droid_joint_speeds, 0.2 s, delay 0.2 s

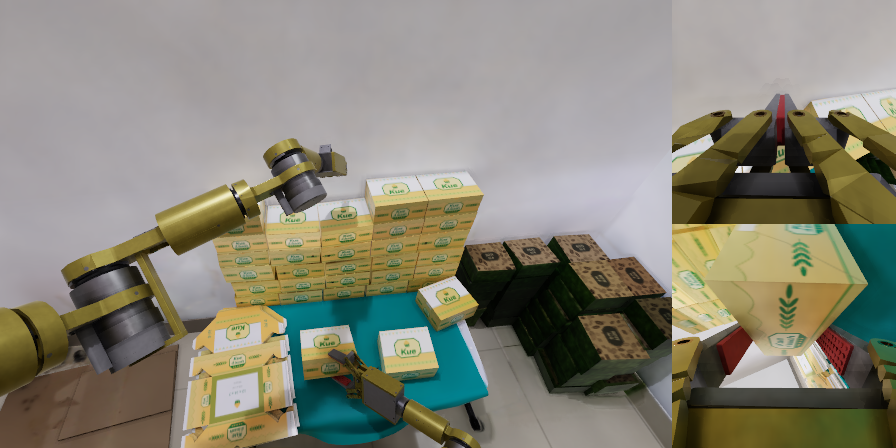R joints -100 93 -138 57 -6 20 -78, 411 8 86, 57 76 -29, -39 -6 -92, 66. L joints -144 -110 149 -50 -1 57 -64, 766 -4 459, 74 -26 -62, -15 -96 23, 0. Torso joints 17. Base. Camera 62 -2 953, 71 1 -70, 1 -100 0

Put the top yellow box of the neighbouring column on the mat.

[0.05, 0.04, 0.00, -0.19, 0.02, 0.12, -0.01, 0.00, 0.00, 0.00, 0.00, 0.00, 0.00, 0.00, 0.00, 1.00, 0.000, 0.000, 0.000, 0.00]
